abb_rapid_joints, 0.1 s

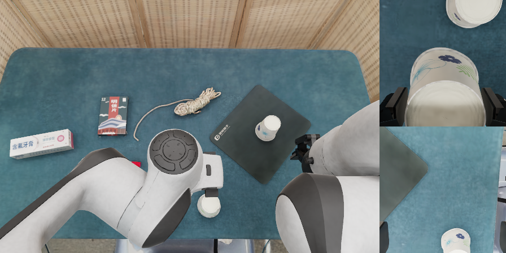R joints 1 -41 0 -153 -1 112 44, 330 -250 307, 0 -2 -100, -100 -3 0, 85. L joints -17 -15 -21 -151 -8 137 11, 328 4 178, -1 0 -100, -100 -6 1, 57. Camera 233 -21 857, 36 1 -93, 3 -100 0
T_ROB_R: MoveAbsJ [0.8,-40.8,-0.1,-153.1,-1.1,112.2,44.4], vmax, fine, tool0;
T_ROB_R: g_MoveTo 84.9;
T_ROB_L: MoveAbsJ [-17.2,-14.5,-20.8,-151.5,-7.7,137.3,10.6], vmax, fine, tool0;
T_ROB_L: g_MoveTo 57.3;

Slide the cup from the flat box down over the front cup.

T_ROB_L: MoveAbsJ [-18.0,-14.7,-22.1,-151.5,-8.5,137.3,8.7], vmax, fine, tool0;
T_ROB_L: g_MoveTo 57.5;
